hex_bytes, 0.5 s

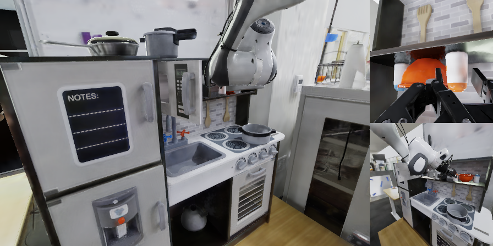R 182 92 816, -8 54 83, -99 2 -11, 44. Camera 342, -1 30 95, 100 4 0

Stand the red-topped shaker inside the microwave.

81780088B800800800810
